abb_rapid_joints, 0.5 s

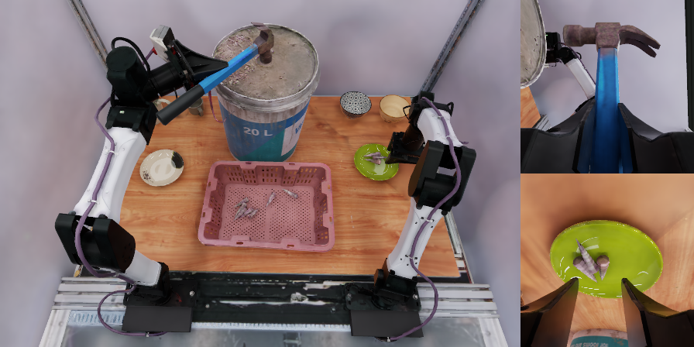R joints -15 124 102 -62 4 90, 434 -395 68, 8 -8 -99, -96 25 -10, 46. L joints -6 86 89 7 53 -88, 372 106 490, 51 -86 10, -20 0 98, 25. Camera -175 5 968, 51 3 -86, 2 -100 -2
T_ROB_R: MoveAbsJ [-14.6,123.9,102.1,-61.8,3.6,89.7], vmax, fine, tool0;
T_ROB_R: g_MoveTo 46.2;
T_ROB_L: MoveAbsJ [-6.2,86.3,89.0,7.3,53.0,-87.7], vmax, fine, tool0;
T_ROB_L: g_MoveTo 24.6;

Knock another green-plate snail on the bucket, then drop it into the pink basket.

T_ROB_R: MoveAbsJ [-15.6,119.4,96.7,-59.0,-2.3,99.8], vmax, fine, tool0;
T_ROB_R: g_MoveTo 46.5;
T_ROB_L: g_MoveTo 0.0;
